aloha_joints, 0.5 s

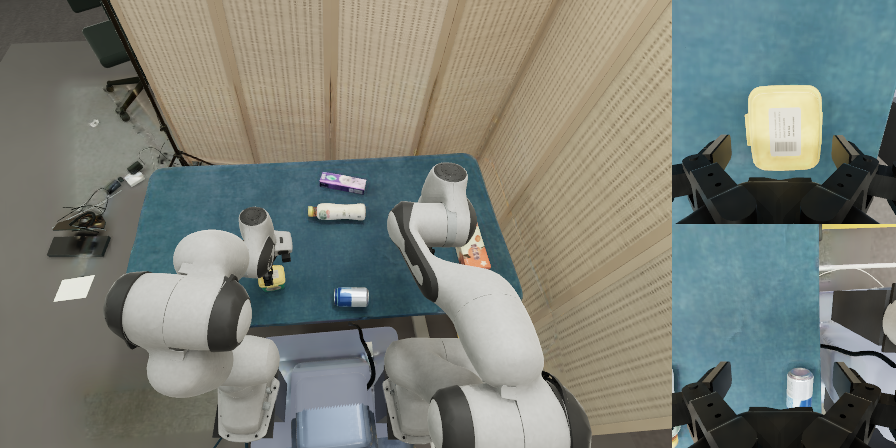R joints 0 -41 1 -154 0 112 45, 323 -244 297, -2 0 -100, -100 -2 2, 85. L joints -1 -14 -7 -167 -3 153 30, 335 211 101, -1 1 -100, -98 -18 0, 85. Camera -190 4 1239, 53 -1 -85, 1 -100 2
[-0.010, -0.241, -0.127, -2.918, -0.049, 2.672, 0.519, 1.00, 0.007, -0.715, 0.014, -2.693, 0.007, 1.956, 0.780, 1.00]

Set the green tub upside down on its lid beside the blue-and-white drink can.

[-0.014, -0.203, -0.140, -2.932, -0.064, 2.733, 0.484, 1.00, 0.007, -0.715, 0.014, -2.693, 0.007, 1.956, 0.780, 1.00]
